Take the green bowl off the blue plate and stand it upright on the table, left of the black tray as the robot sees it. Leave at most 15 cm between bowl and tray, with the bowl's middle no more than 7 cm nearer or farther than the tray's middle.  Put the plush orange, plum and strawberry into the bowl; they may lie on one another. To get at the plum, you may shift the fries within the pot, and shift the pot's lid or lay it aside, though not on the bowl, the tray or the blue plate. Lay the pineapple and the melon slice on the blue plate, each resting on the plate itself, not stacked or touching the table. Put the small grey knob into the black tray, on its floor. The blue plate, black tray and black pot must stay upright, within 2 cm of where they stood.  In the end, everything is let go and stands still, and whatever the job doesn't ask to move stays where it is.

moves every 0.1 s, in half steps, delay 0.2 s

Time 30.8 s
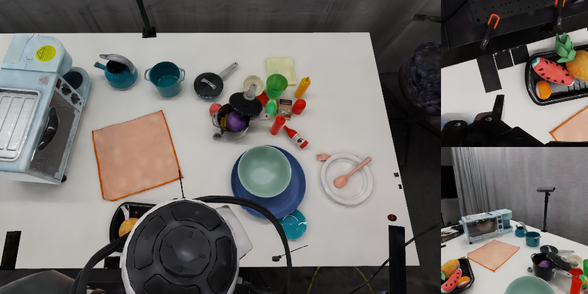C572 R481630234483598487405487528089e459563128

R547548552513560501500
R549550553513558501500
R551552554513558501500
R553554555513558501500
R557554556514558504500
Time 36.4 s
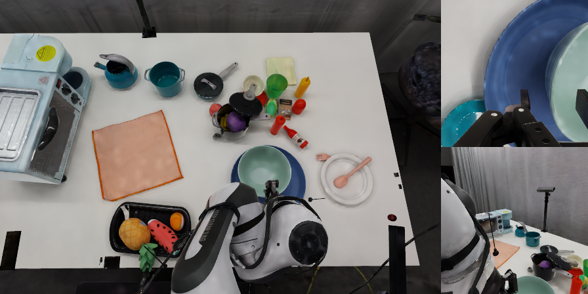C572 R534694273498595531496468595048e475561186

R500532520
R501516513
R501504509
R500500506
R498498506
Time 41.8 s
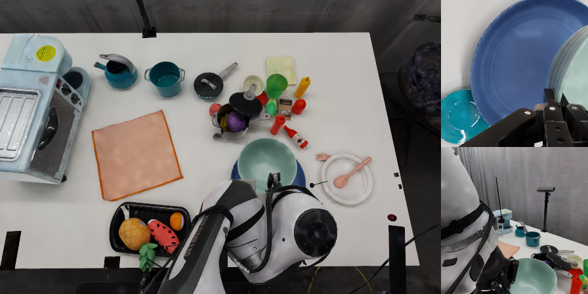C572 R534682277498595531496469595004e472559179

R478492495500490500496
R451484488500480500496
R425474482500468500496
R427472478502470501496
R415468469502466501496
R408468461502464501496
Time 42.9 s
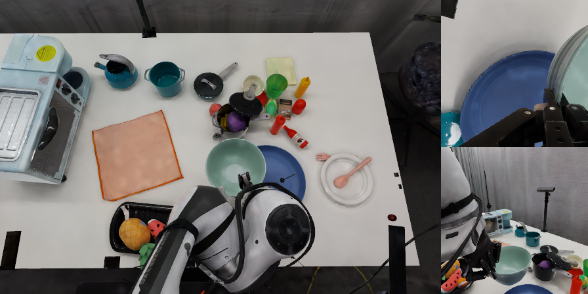C572 R514677275490595528470470590004e467557169

R393484455503460499496
R393488455504460500496
R419490461504470500496
R420492462504470500496
R417494461504468500496
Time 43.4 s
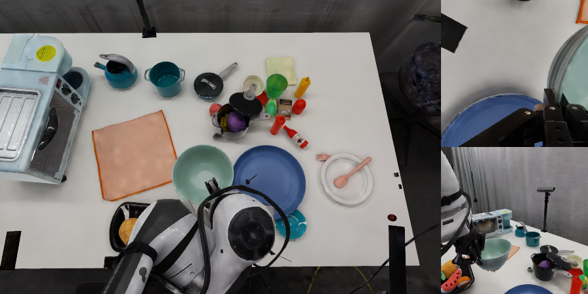C572 R497675271484595525452470583004e464556160

R404496460502466501496
R420496464502472501496
R417494465504472502496
R415494464504470502496
R406494461504468502496
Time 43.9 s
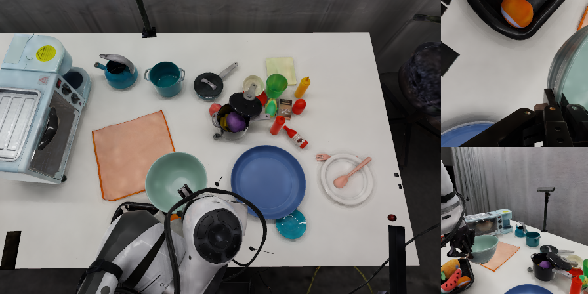C572 R481675267480595522438470572004e462556154

R423494466504474502496
R419496466506474502496
R417496465506474502496
R405496462505472504496
R421496467505476504496
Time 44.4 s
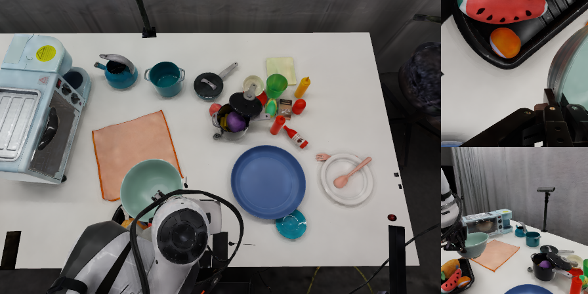C572 R467674264477596518427471562004e461557149

R416494467505476504496
R414496466505476504496
R404496466504474506496
R422496469504480506496
R420496469504480506496
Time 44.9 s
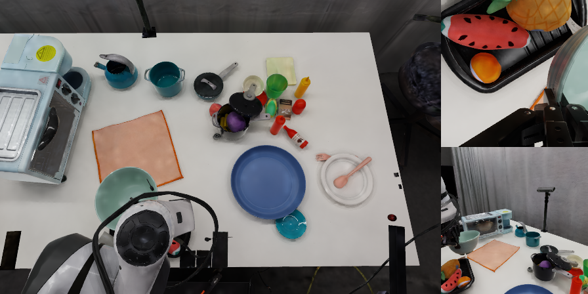C572 R452674260476596515418472550004e461558145

R418496468504480506496
R406498465502476505496
R424498470502480505496
R422498469502482505496
R420498469502482505496
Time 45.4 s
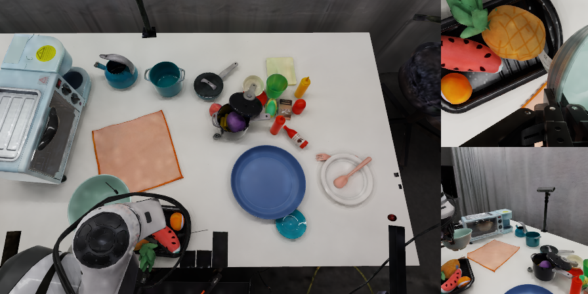C572 R437674256474596511413471539004e461558143

R410498467502482505496
R425496473502484505496
R422496474502486505496
R419496477502488505496
R408496477501486507496
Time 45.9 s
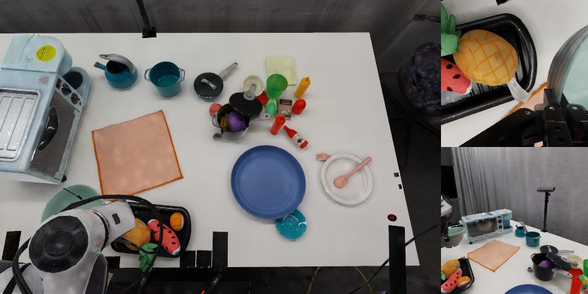C572 R422675252473596508408471528004e462558143

R425496484502490505496
R421504486502492505496e486496514
R418512487500492504496
R421516491500492504496
R431542495500496504496
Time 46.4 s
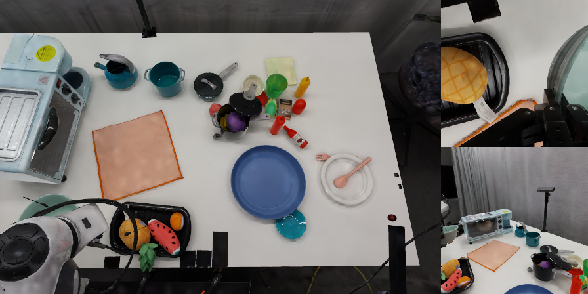C572 R408674247471596505406471519004e461558144

R442566499
R460566503
R477578503
R490584504
R498578506
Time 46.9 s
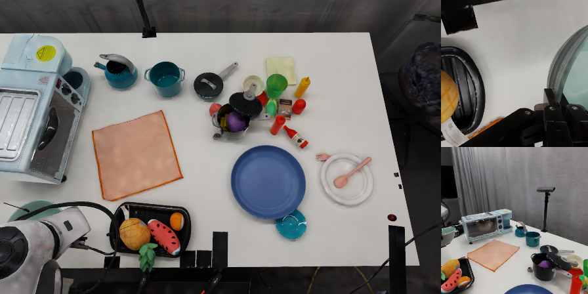C572 R397681245471596504406470515004e458557151

R502574505
R503568503
R505560504
R506548502
R505540504
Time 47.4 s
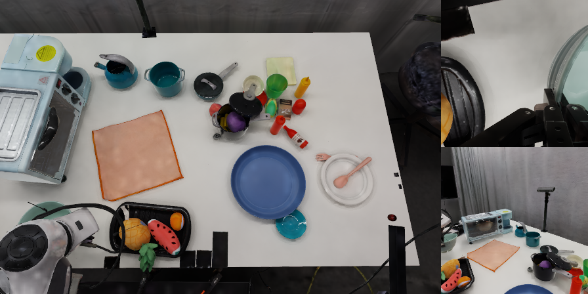C572 R396693245470595503406470517004e453556164

R507532505506498502496
R506528507506498502496
R506526507
R505524509
R505522509
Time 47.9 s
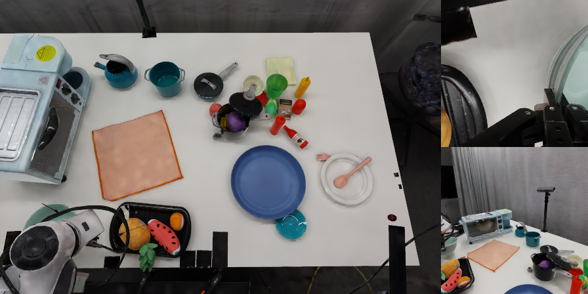C572 R396700244470595503406470516004e451557170

R507522509
R507518509
R507512509
R508508508
R508504508
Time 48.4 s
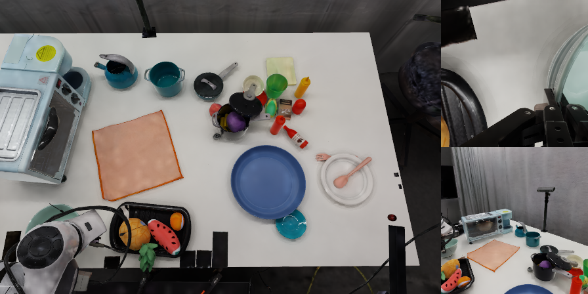C572 R396703244470595503406470516004e449558174

R510502508
R510502508
R508504506504500500532
R508504501503500499532
R505502498503500499530
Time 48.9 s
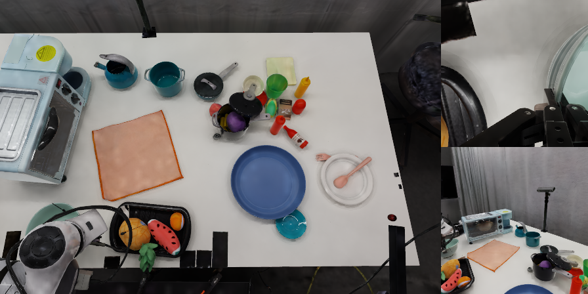C572 R396704246469595504406469516005e449558174

R504502495500500500521
R504502495500500500511
R504502495
R503500497
hold
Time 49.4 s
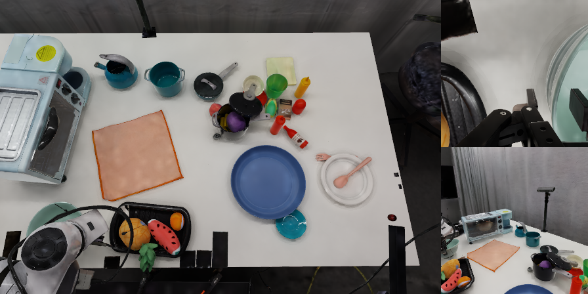C572 R396704246469595505406468515036e449558175

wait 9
R503488499
R507480499
R517452496
R529428493
R558412492496504498524
R587402493495510496524
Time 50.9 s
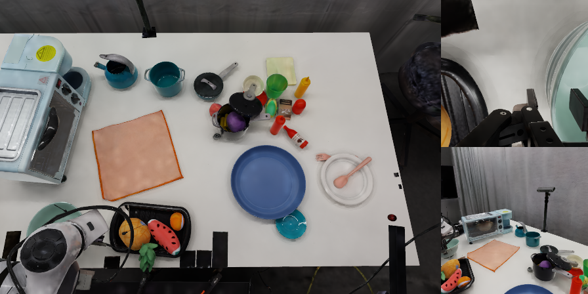C572 R397701246469595506406468515036e450557171

R608424495493520491522
R616452497490530487512
R604476496489530485500
R601496497485536483500
R601504501484540480500
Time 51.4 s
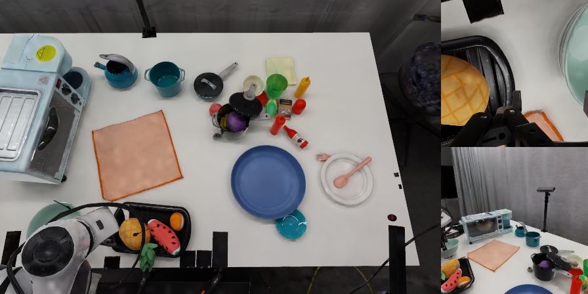C572 R411688248471595508407470522061e457556155

R577506502487532484500
R579506503488534482500
R581506504486538481500
R595508505485544479500
R605506507483548478500
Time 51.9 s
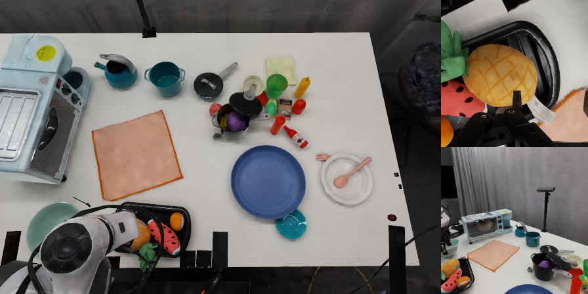C572 R426688250480598508412478542061e457557151

R609506509483548478500
R608504511483546478500
R587504510486538481500
R582514513487530484500
R574524514488526486500
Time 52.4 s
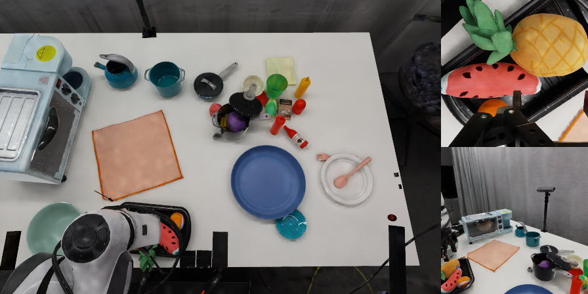C572 R444689252492599506425490565061e454557152

R573532513488522488500
R559530514489518491500
R548534516492512494500
R538534518493508495500
R534534517495504496500
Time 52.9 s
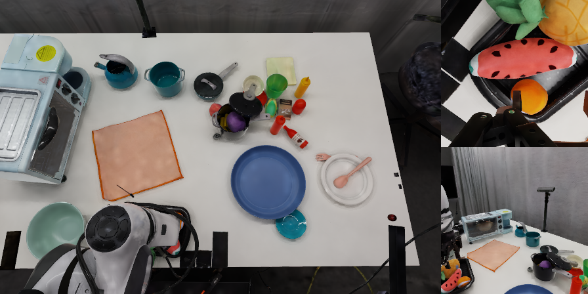C572 R456692252498600502433497574061e453556156

R531532515495504496500
R528528516497504497500
R526524515
R524524515
R525524513
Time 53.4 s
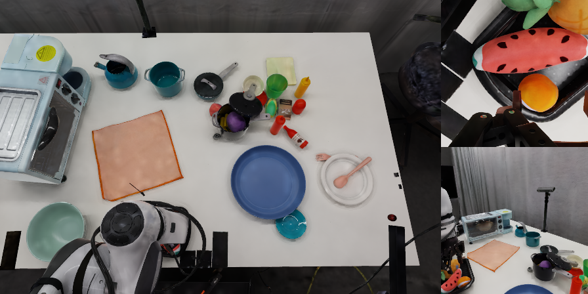C572 R459696253498600502435498576061e454556162

R523524512
R521520511
R517516511
R515512511
R515508511
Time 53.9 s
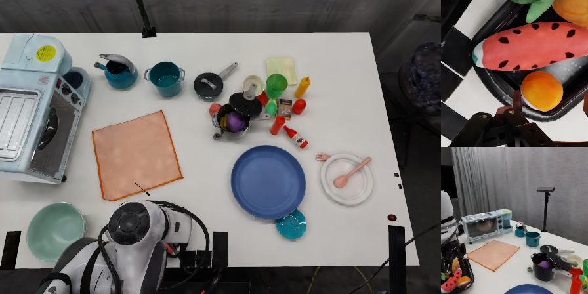C572 R461699254498600502435497576061e455556165

R515508511
R515508511
R511508509
R506506507
R501504503
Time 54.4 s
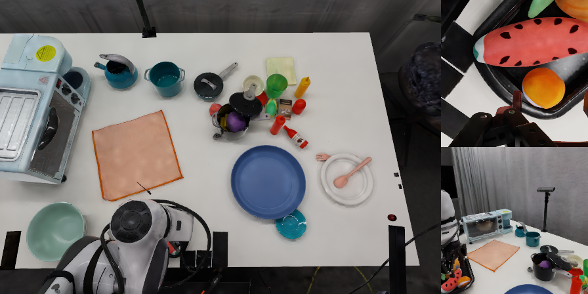C572 R463700254499600501435498576061e456556166

hold
hold
R499498497
R499496497
R499496497
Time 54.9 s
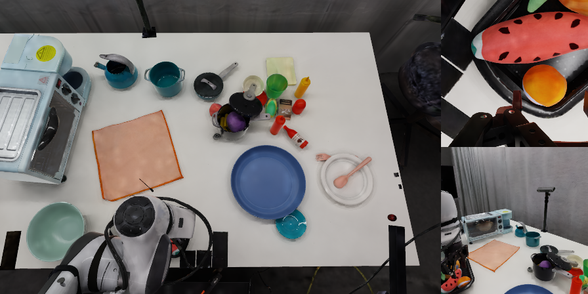C572 R463701255499600500436499577061e456556169

R499496497
R499496497
R499496497
R499496497
R501496498
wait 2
R500500496
R500502494
R500502494
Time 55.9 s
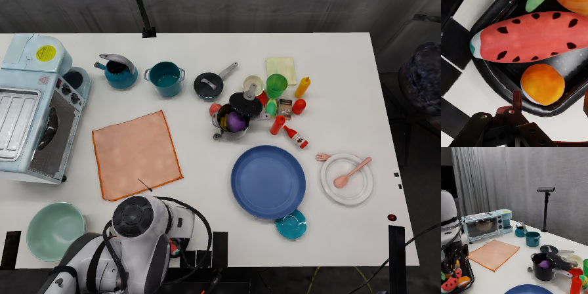C572 R463700256500600501436499576061e456556169

R500502496
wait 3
R502508501
R504518502
R506534502
R507548505
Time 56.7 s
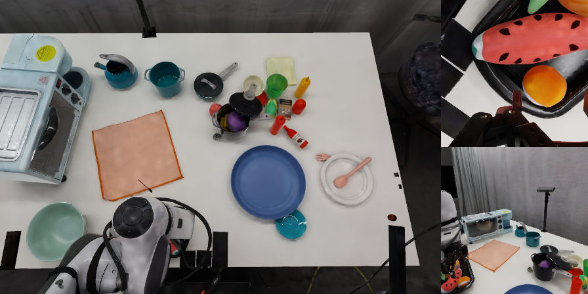C572 R463700255500600500436499577061e456556169

R505558509
R502564512
R499566513
R496564514
R496554514
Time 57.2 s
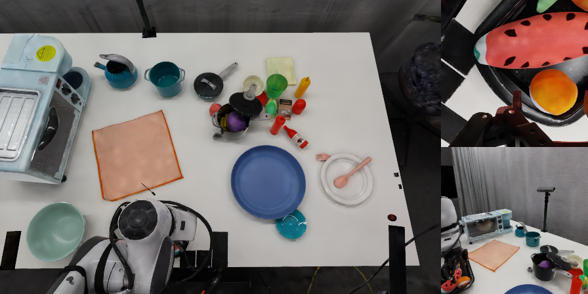C572 R464706254500600500436500577061e458557174

R496544514
R498532514
R499522517
R499514517
R499512517
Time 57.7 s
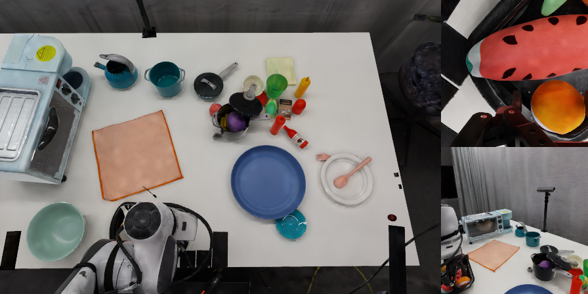C572 R464713253500600500436500577061e461558181

R499512517
R499512517
R500512515500500500460
R501510509499500502460
R502506505499500502460
